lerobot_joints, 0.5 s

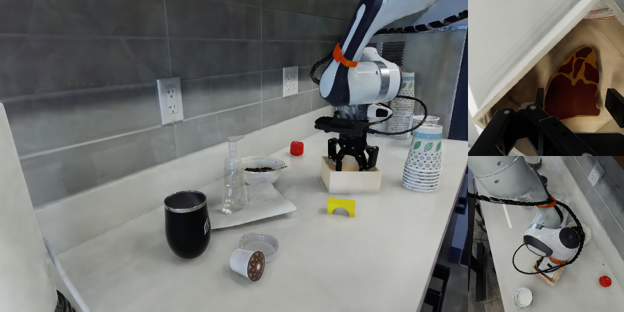R joints -9 28 -14 -122 12 150 57, 524 -228 28, 0 0 -100, 100 3 0, 68. Camera 67 528 368, 76 -57 -31, -61 -79 -4
{"j1.pos": -9.3, "j2.pos": 28.2, "j3.pos": -13.8, "j4.pos": -122.0, "j5.pos": 12.2, "j6.pos": 150.1, "j7.pos": 57.0, "grip.pos": 77}

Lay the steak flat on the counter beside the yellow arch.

{"j1.pos": -9.8, "j2.pos": 31.4, "j3.pos": -13.1, "j4.pos": -120.7, "j5.pos": 12.9, "j6.pos": 152.0, "j7.pos": 56.0, "grip.pos": 76}
